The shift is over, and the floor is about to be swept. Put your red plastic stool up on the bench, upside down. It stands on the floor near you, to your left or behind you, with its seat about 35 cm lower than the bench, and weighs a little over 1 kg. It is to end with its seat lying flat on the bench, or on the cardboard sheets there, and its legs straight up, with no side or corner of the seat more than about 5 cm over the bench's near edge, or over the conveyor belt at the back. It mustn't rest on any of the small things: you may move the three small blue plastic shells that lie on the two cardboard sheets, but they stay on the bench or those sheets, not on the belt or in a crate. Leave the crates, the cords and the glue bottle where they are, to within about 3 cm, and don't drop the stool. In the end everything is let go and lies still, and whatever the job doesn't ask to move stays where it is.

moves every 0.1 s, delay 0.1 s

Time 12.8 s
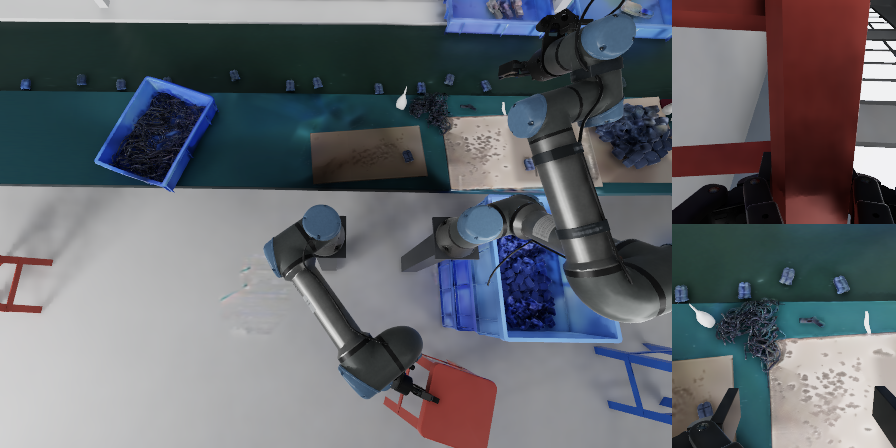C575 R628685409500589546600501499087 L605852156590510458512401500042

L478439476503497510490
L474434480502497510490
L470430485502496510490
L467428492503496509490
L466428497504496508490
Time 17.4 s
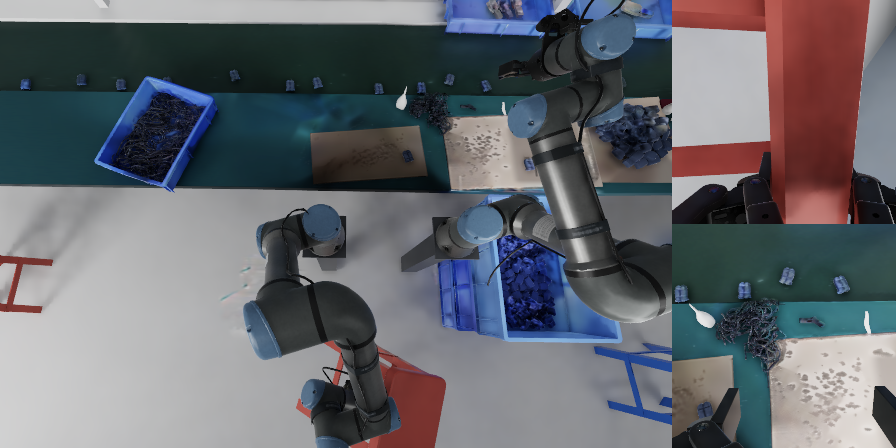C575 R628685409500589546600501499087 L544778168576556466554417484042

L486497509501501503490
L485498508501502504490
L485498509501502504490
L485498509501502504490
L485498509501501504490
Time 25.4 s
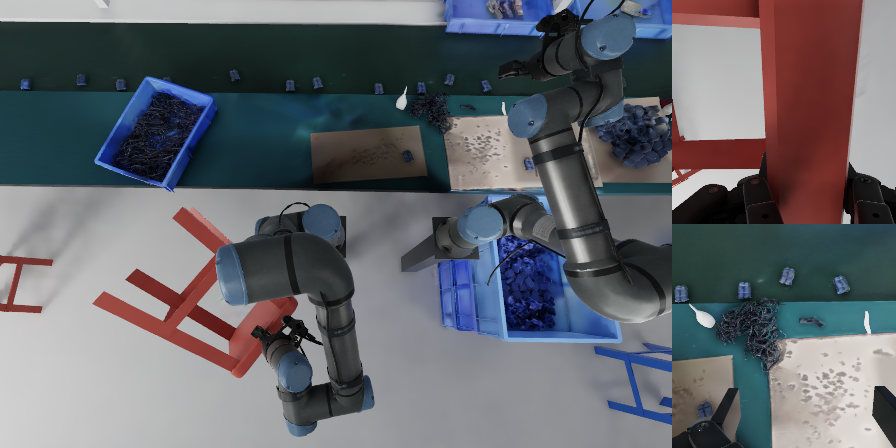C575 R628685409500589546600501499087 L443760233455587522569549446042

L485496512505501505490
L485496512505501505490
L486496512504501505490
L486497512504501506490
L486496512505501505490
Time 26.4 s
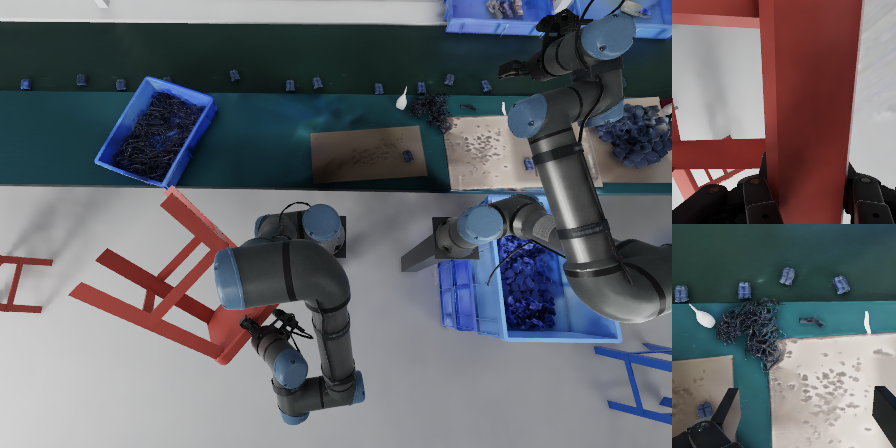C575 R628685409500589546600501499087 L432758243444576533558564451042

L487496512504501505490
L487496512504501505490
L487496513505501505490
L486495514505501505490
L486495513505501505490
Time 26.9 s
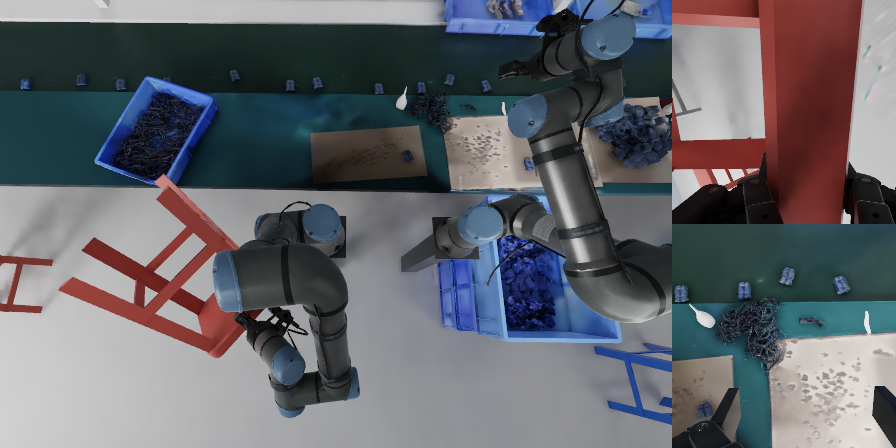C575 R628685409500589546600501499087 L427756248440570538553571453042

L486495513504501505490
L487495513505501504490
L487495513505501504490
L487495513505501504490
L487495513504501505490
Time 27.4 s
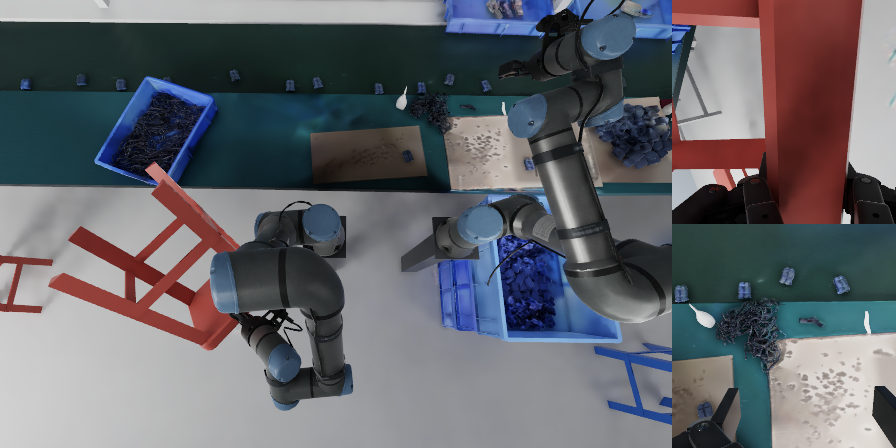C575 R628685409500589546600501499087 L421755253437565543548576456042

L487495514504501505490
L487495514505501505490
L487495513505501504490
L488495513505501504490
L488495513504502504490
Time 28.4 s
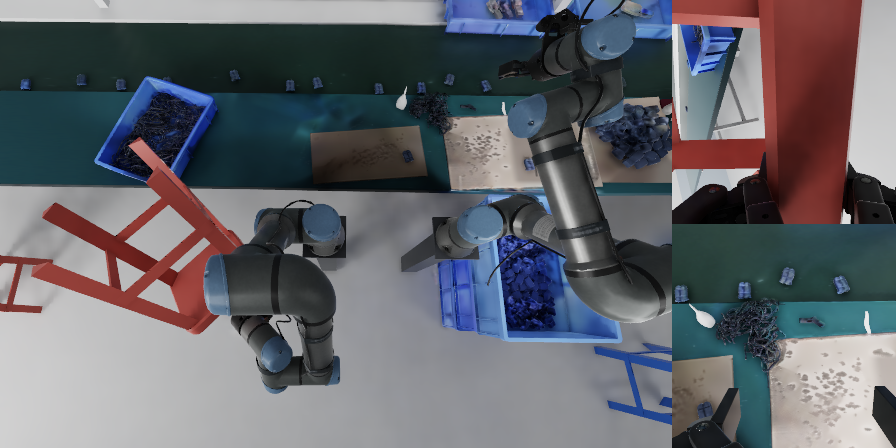C575 R628685409500589546600501499087 L411752264433552553537585462042

L489495514504501504490
L490495514505501504490
L490494515505502504490
L490494514505501503490
L490495515504502503490
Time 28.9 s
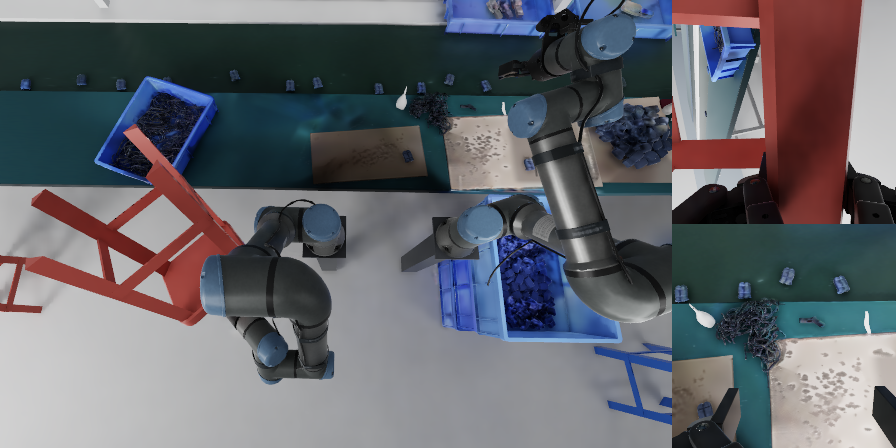C575 R628685409500589546600501499087 L407750270432546557531589466042

L490495514504501503490
L489495515505502504490
L490495514505501504490
L491495514505502503490
L492494514504502503490
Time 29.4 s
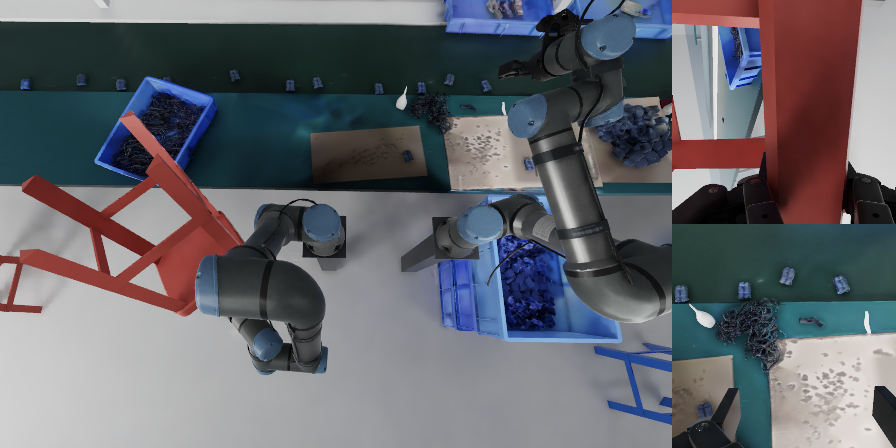C575 R628685409500589546600501499087 L403749277432540561526592470042

L491494515504502503490
L491495515504502503490
L492495514504501503490
L493495513504502503490
L493495512504501502490
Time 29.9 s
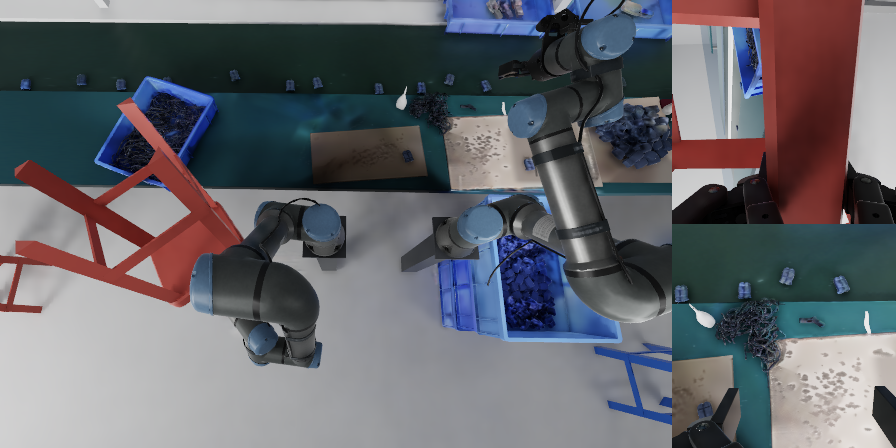C575 R628685409500589546600501499087 L400747283432534565521594473042

L493496511504502502490
L494496510504501502490
L496497508503501502490
L496497507
L496497507502500501490
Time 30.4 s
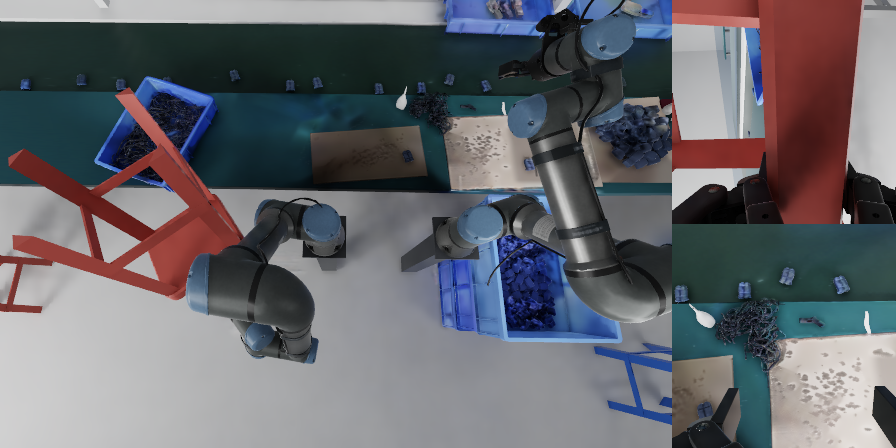C575 R628685409500589546600501499087 L398746287434530568518595476042

L496497507502501501490
L497497506
L497498506503501501490
L498498505
L498498505
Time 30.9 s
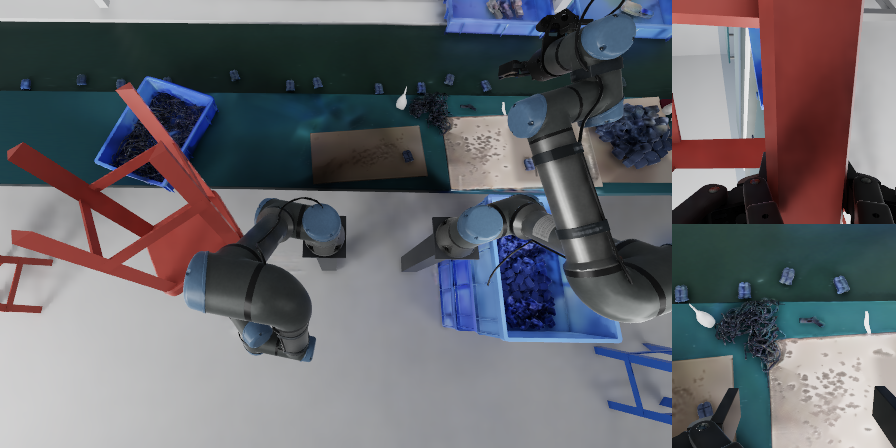C575 R628685409500589546600501499087 L397745290434528570517596477042

L498497504
L497497504502500501490
L497497503
L498498503
L499498503
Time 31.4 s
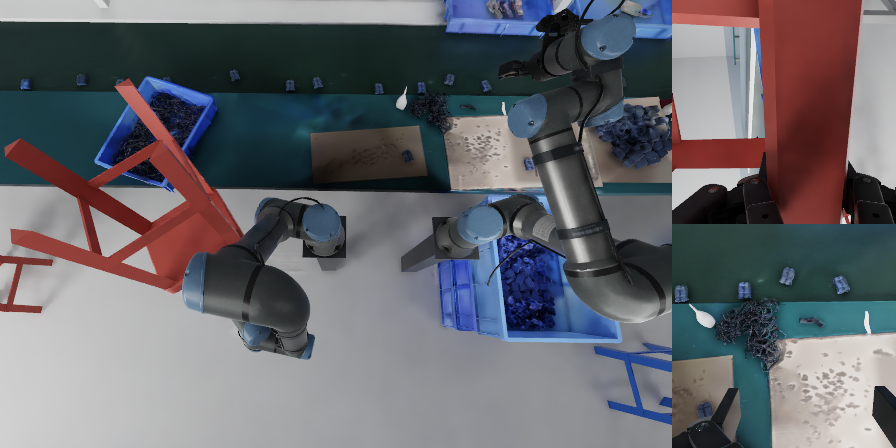C575 R628685409500589546600501499087 L396745291434527571516596478042

L499498503501500501490
L498498503
L498498503502501501490
L498498503
L498498502
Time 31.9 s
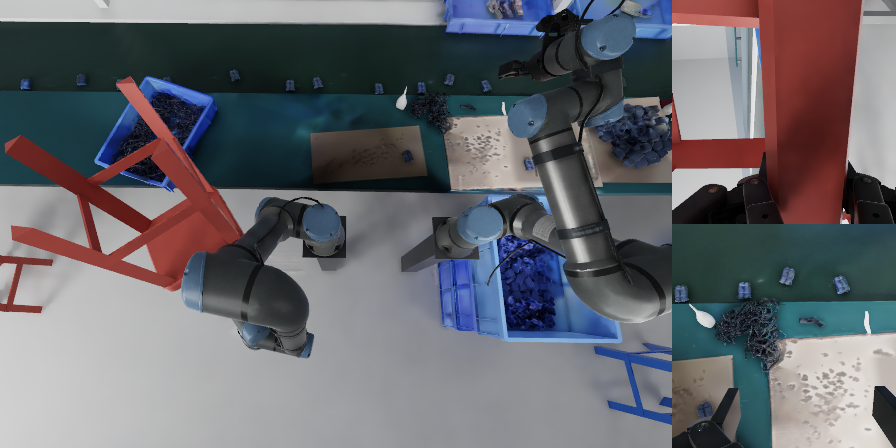C575 R628685409500589546600501499087 L396745293435525572515597479042

L498498502
L498498503
L498498503
L499498502
L499498501
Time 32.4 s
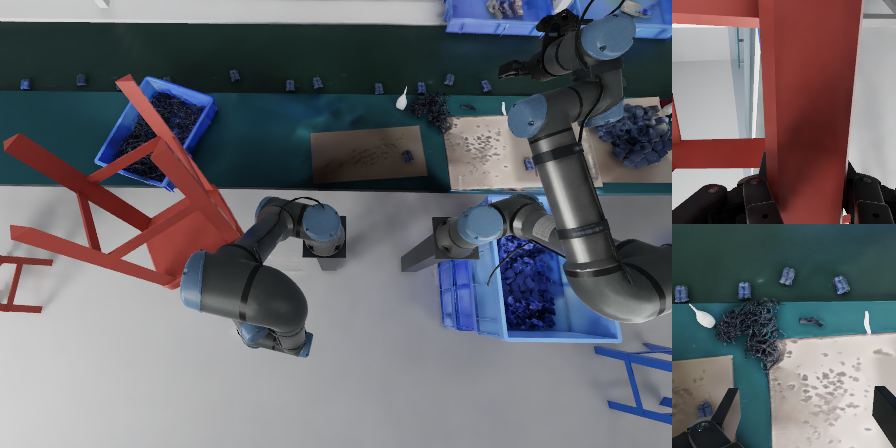C575 R628685409500589546600501499087 L395744294435525572515597479042

hold
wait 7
L498499505502502501490
L497498511503503502490
L496498516503504502490
L496498517503503502490
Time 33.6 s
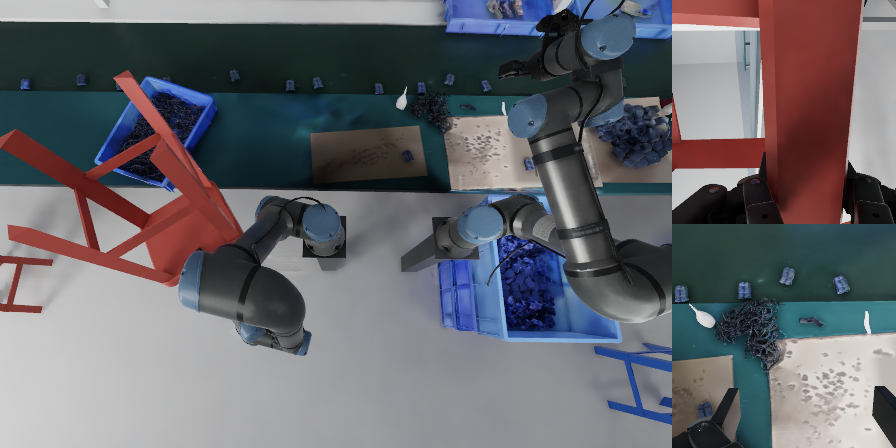C575 R628685409500589546600501499087 L394743297436522574512598482042

L496498517503503502490
L496497516503503502490
L497498516503504502490
L497498516503504502490
L498498518503504502490
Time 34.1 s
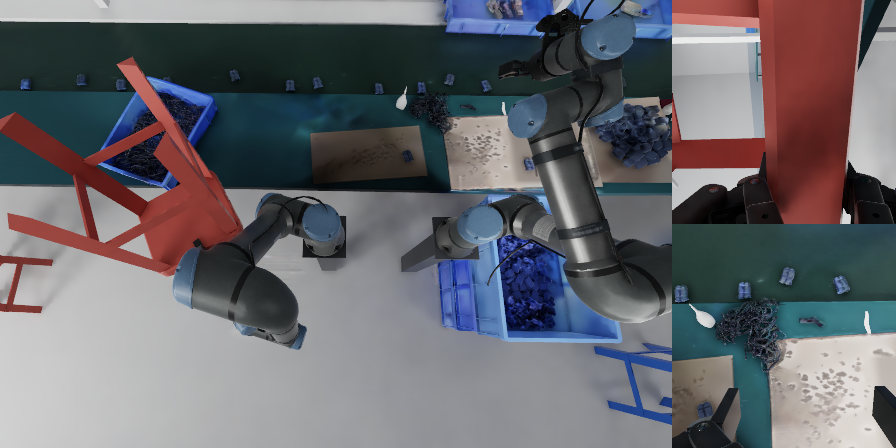C575 R628685409500589546600501499087 L393742304440516578509599486042

L497498517502504501490
L498498517503504501490
L498499516503504502490
L499499517503504502490
L499499518502505501490
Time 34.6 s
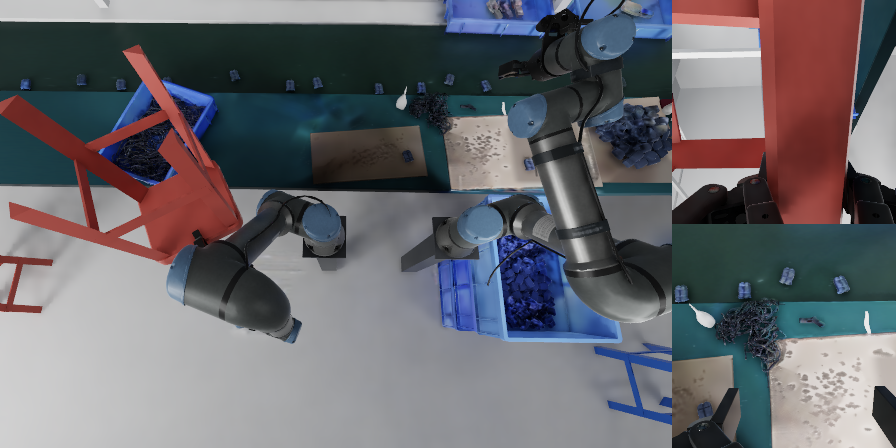C575 R628685409500589546600501499087 L392741311444511582505599490042

L500499518503505501490
L500499517503505501490
L500499517503505502490
L500499517502505501490
L501500517502505501490
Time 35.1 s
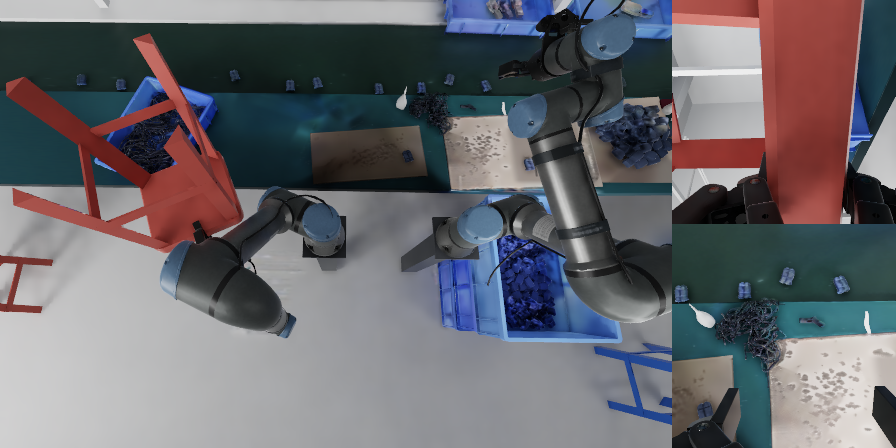C575 R628685409500589546600501499087 L392740319450507586503600493042

L502501517502505501490
L502501518502505501490
L503501518503505501490
L503500518503505500490
L503500516503505501490
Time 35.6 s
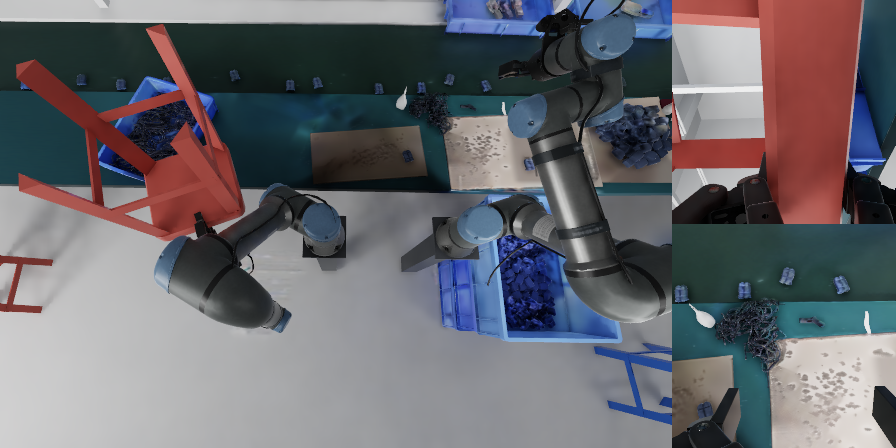C575 R628685409500589546600501499087 L392740326456503590501600497042

L503501517502506501490
L504503517501506501490
L505504517501506500490
L505504516501506500490
L505503517502506500490
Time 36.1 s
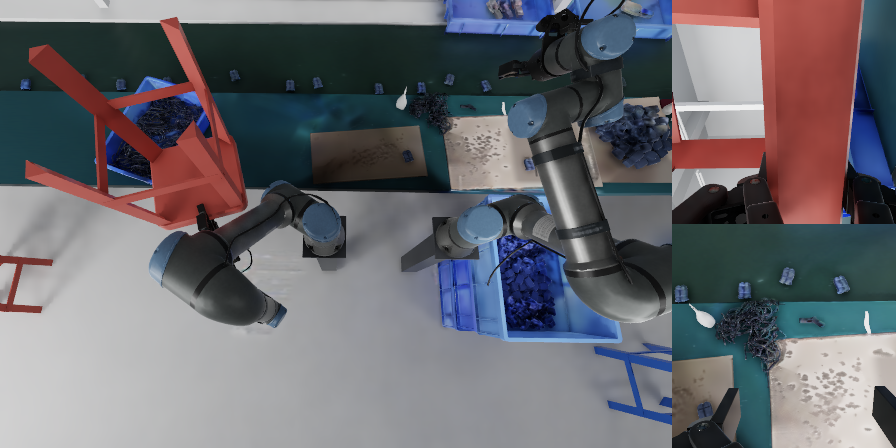C575 R628685409500589546600501499087 L394741333464501593500600499042

L505503517502506501490
L505503516502506501490
L506505516501506500490
L506505516501506500490
L506506516501506500490
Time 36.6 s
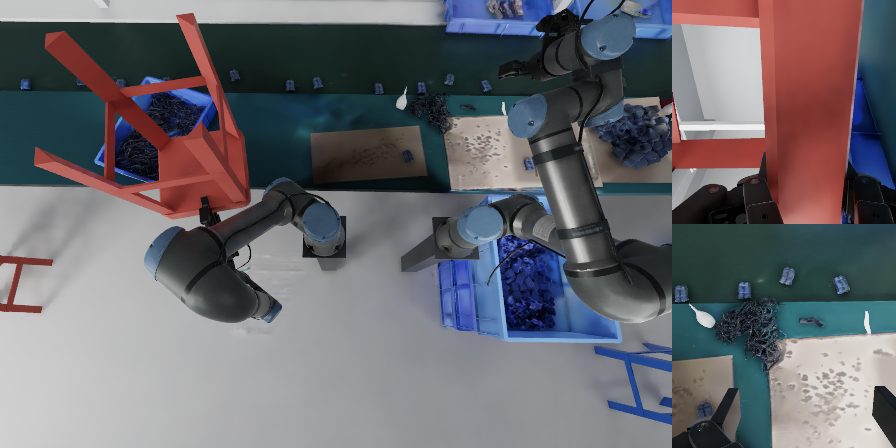C575 R628685409500589546600501499087 L396743341472499596500600501042

L506506515501506501490
L507507515501506500490
L507508514501506500490
L507509514501506500490
L507510513500506501490
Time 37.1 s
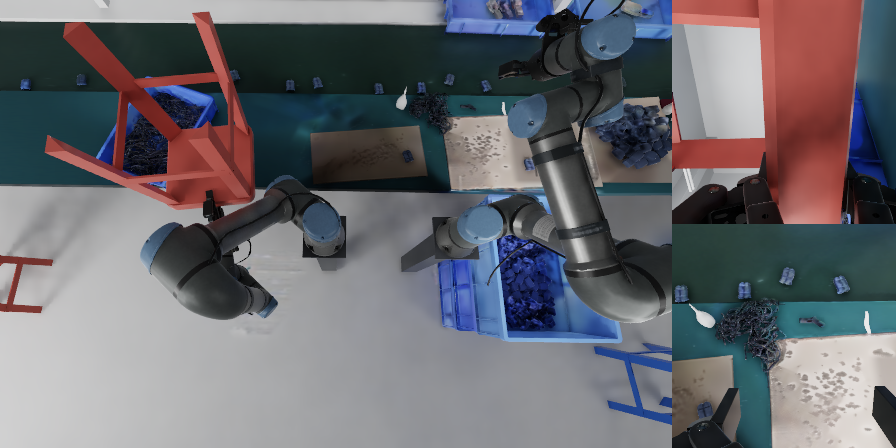C575 R628685409500589546600501499087 L398745347481497598500600503042

L508510514500506500490
L508510514500506500490
L507509513501506500490
L506511511500505501490
L506513510500505500490
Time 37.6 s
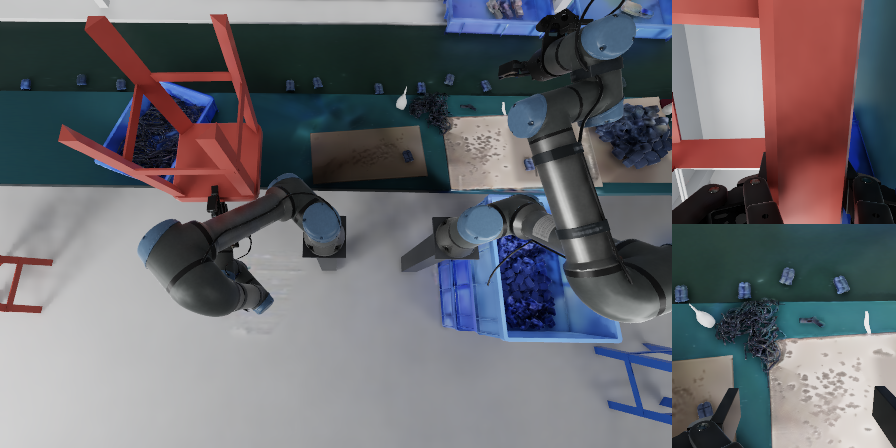C575 R628685409500589546600501499087 L401749352489496599500600504042

L506514510499505500490
L507514510500505500490
L507514510500505500490
L507514509500504500490
L506514509500505500490
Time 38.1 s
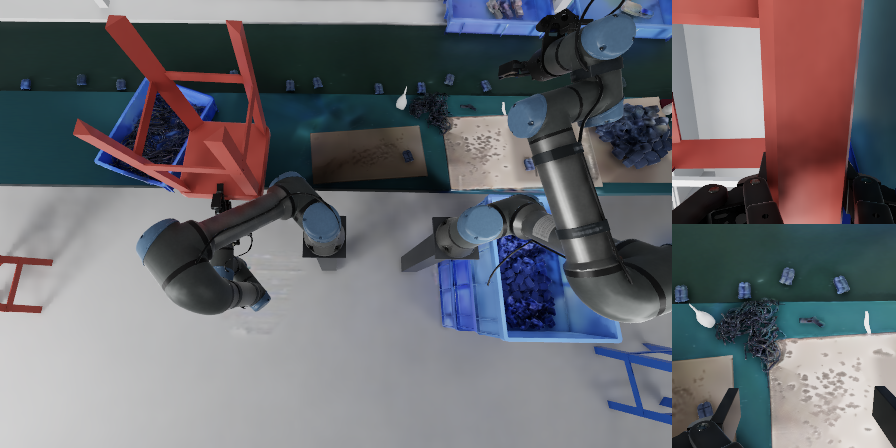C575 R628685409500589546600501499087 L403755357496497600500600504042

L505514507500504500490
L504516507500504500490
L503516506
L503517506500503500490
L503515505
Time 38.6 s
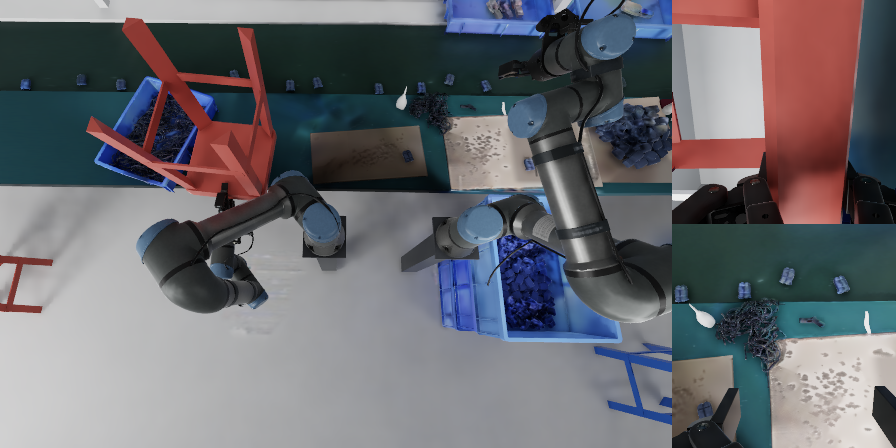C575 R628685409500589546600501499087 L405762359500497600501600503042

L503515505500503500490
L503510504
L502510503
L501510502
L501511502
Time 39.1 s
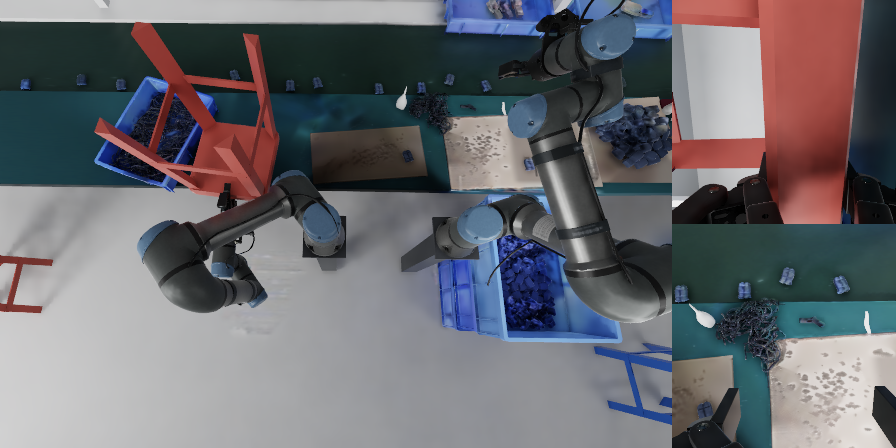C575 R628685409500589546600501499087 L405767361502497600501600503042

L500510502
L501509502
L500509502
L501508501
L500507501
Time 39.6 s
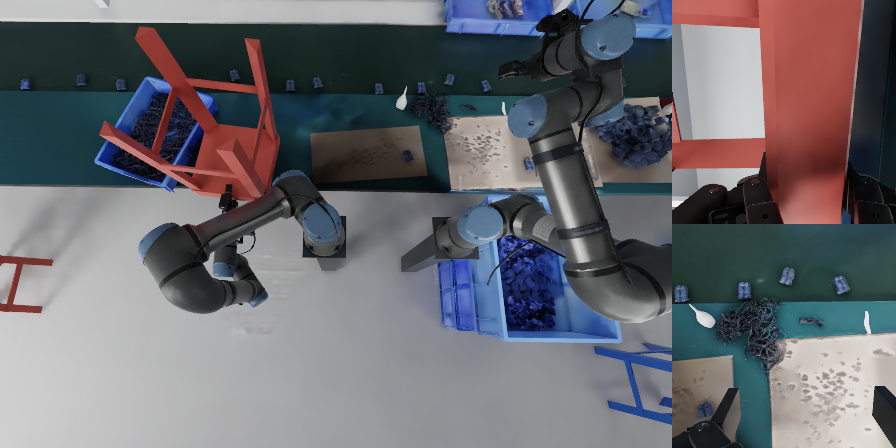C575 R628685409500589546600501499087 L405770361502497600501600503042

L501506501
L500506501
L501505502
L501505502
L501504501
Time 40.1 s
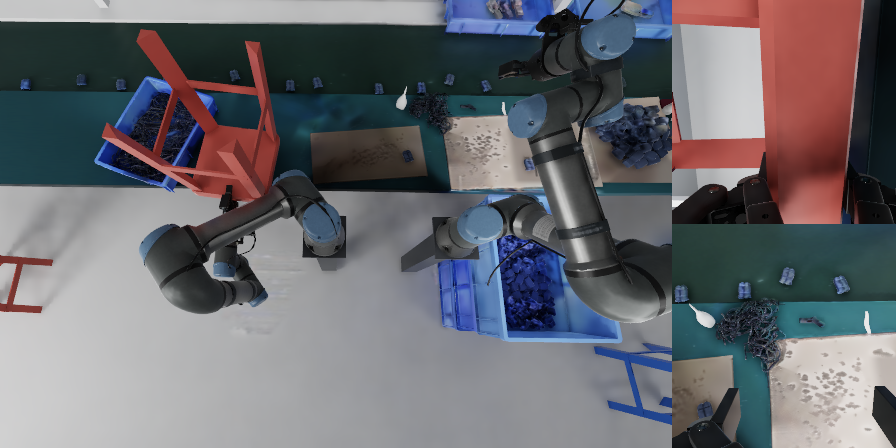C575 R628685409500589546600501499087 L405772362502497600501600503042

L501505501
L501504501501501500490
L501504501
L501503501
L501504501
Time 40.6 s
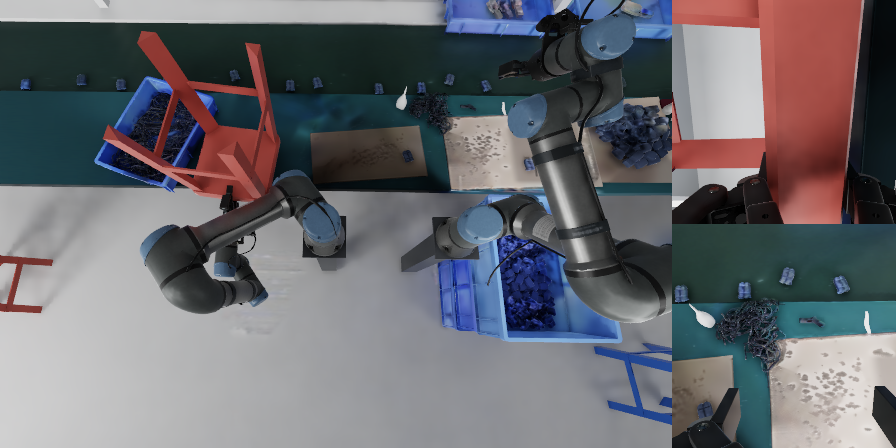C575 R628685409500589546600501499087 L404774362502496600501600504042

L501504501
L501504501
L501504501
L501504501
L501504501
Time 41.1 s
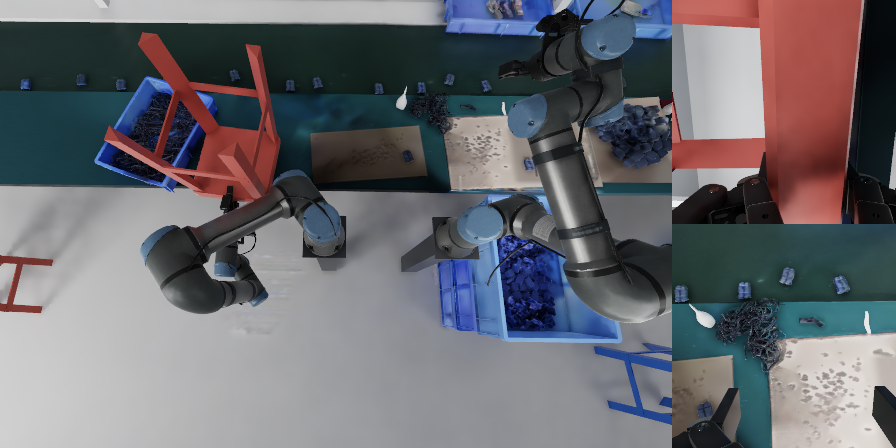C575 R628685409500589546600501499087 L404775362503496600501600504042

L501503501
L501502501
L501502501
L501501501
L501501501
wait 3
L501502500
L500504500
L500505499
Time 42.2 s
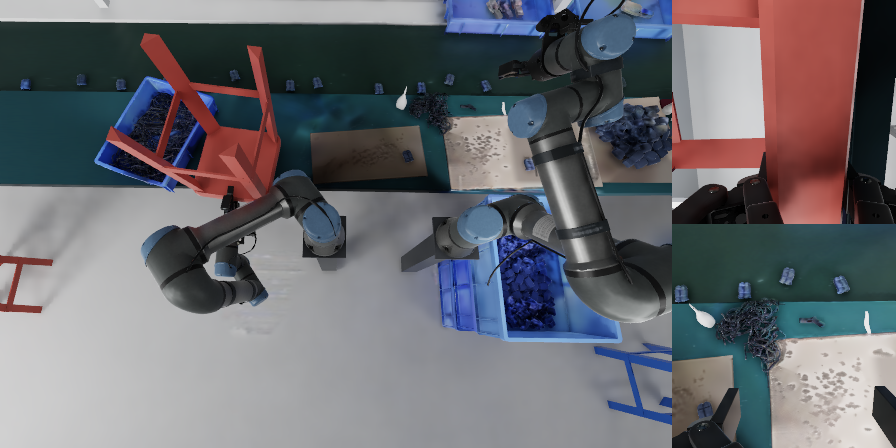C575 R628685409500589546600501499087 L405776362503496600501600504042

L499503499
L500502499499500500490
L500502499
L500503499
L499503499
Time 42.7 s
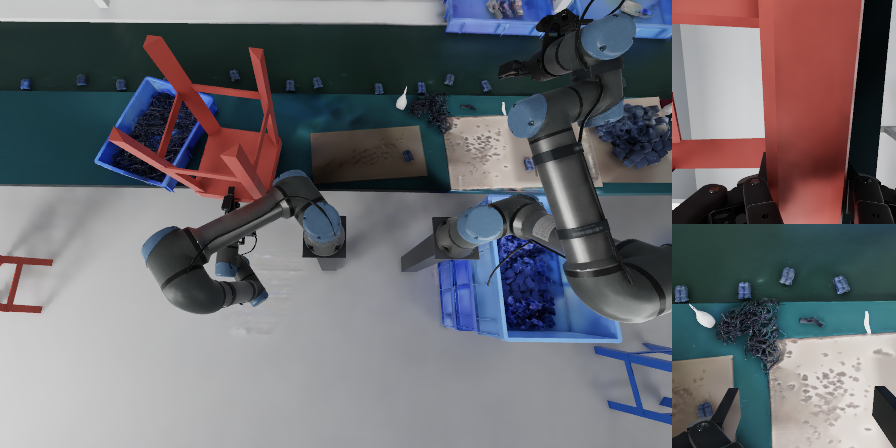C575 R628685409500589546600501499087 L405778362503497600501600503042

L499502499
L499502499
L500502499
L500503499
L500503499499500500490
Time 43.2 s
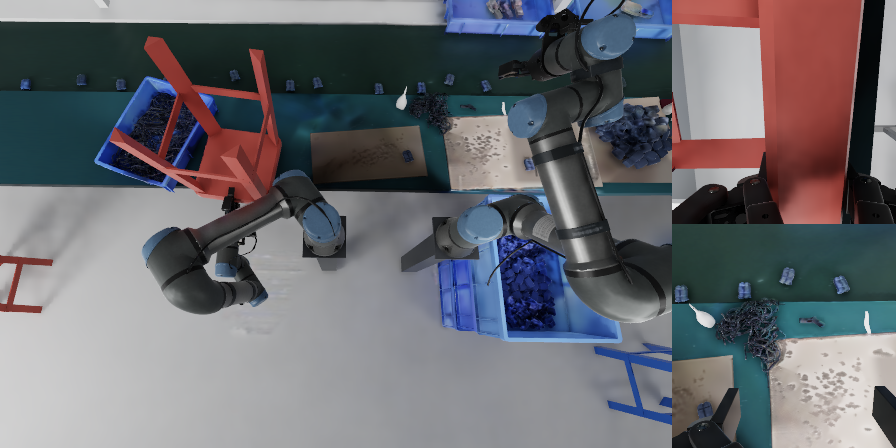C575 R628685409500589546600501499087 L405779362503497600501600503042

L499503499
L499502499499499500540
L499501499500499500540
L500501500500499500540
L500502500500500500539
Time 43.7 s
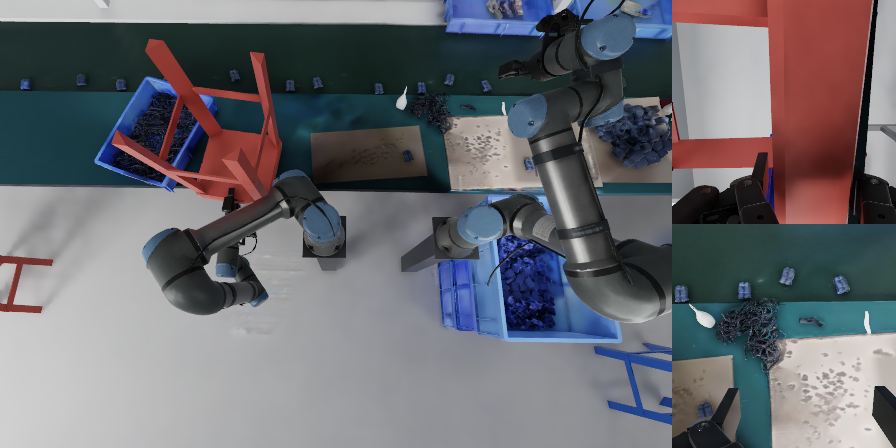C575 R628685409500589546600501499087 L404780362503497600501600503061

L500502500500500500527
L499502500500500500515
hold
hold
hold
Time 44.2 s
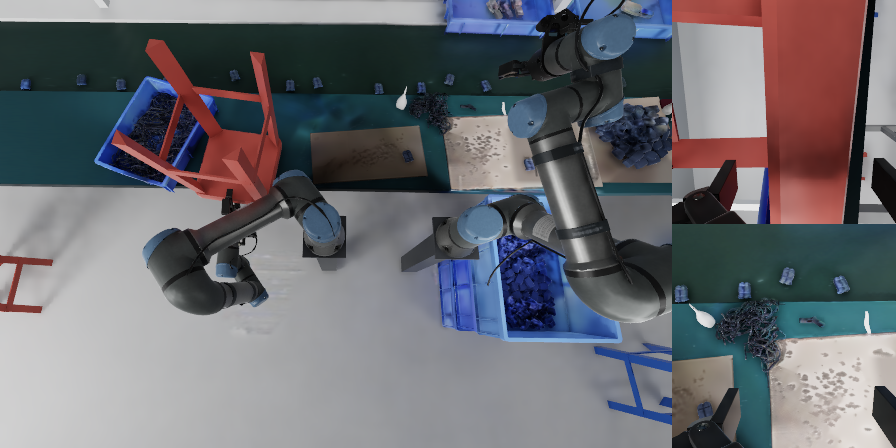C575 R628685409500589546600501499087 L404780361503497600501600503088

hold
L498500494
L497500488
L496499484
L496499484
L495498484
L495499483
L495497484
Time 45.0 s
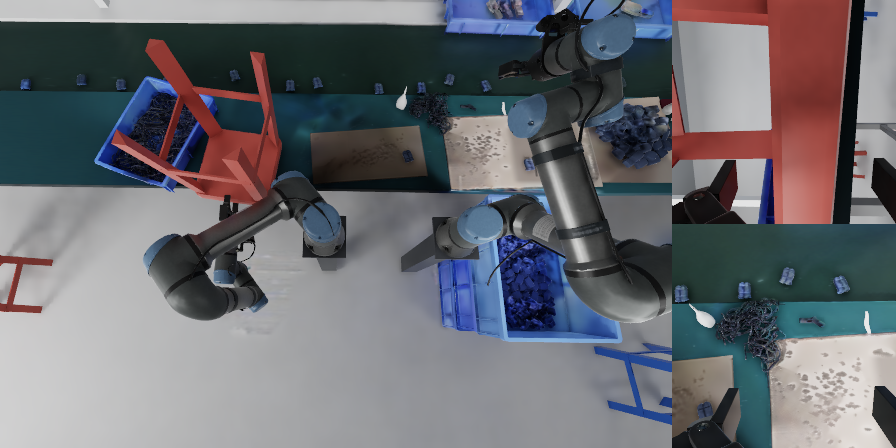C575 R628685409500589546600501499087 L402780354503497600501600503088

L496495485
L496491488
L496488491
L496485494
L498484496
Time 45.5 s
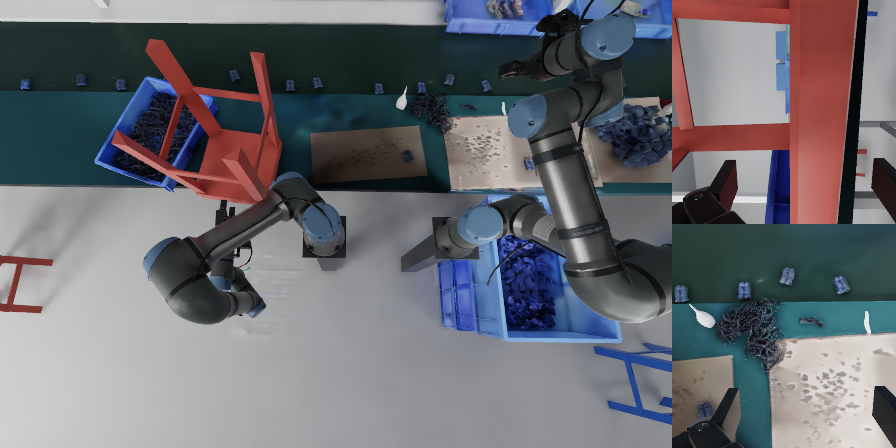C575 R628685409500589546600501499087 L400776350503497600501600503088

L499484499
L500484500
L500485504
L501486507
L502491512
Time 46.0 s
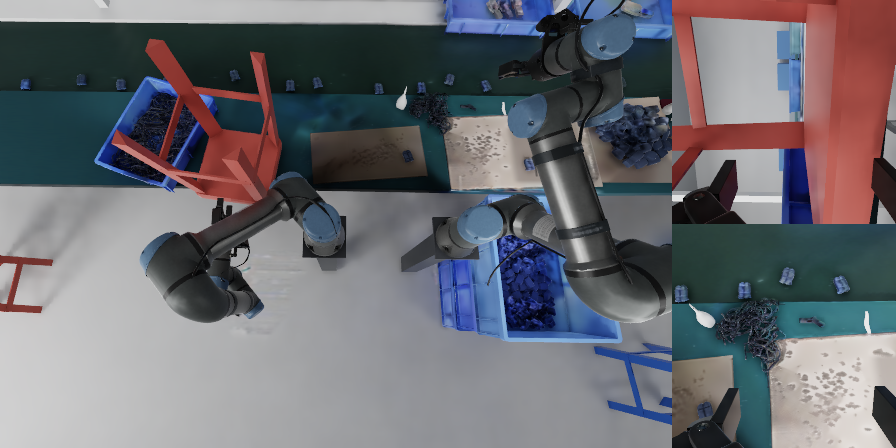C575 R628685409500589546600501499087 L400770350503497600501600503088

L502495514
L502498516
L502499516
L503499516
L503500516
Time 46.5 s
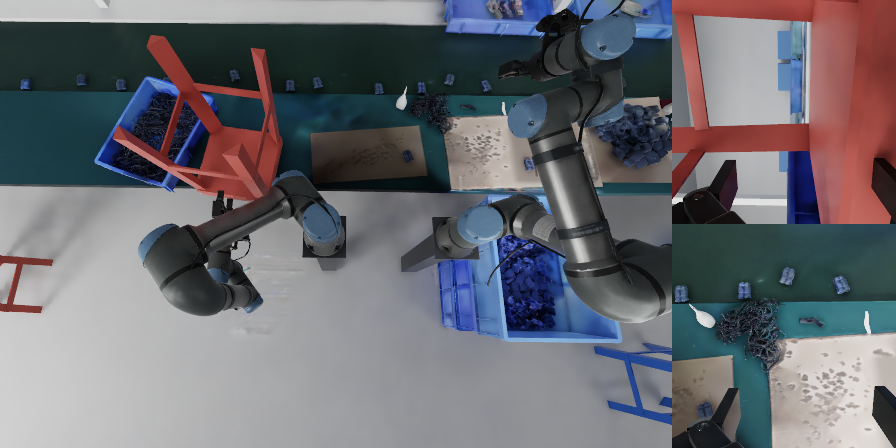C575 R628685409500589546600501499087 L401769357503497600501600503088

L503500516
L502500515
L502500511
L502500510
L502500510
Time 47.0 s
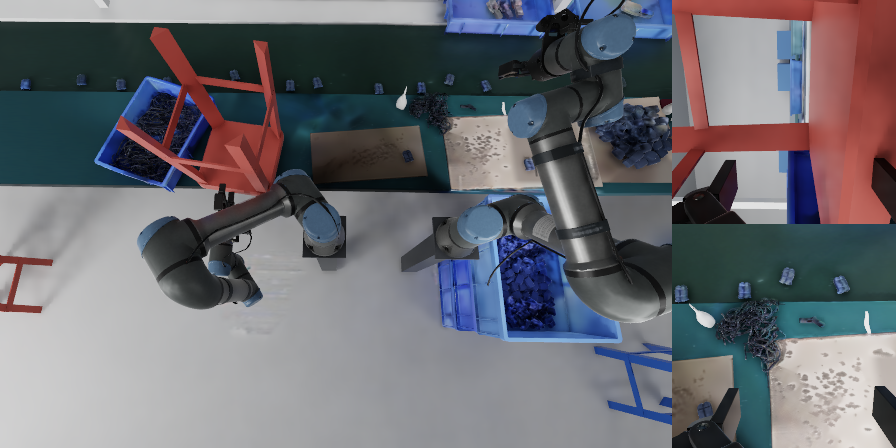C575 R628685409500589546600501499087 L402769363503497600501600503088

L502499511
L501496503
L500492495
L499489489
L499488489
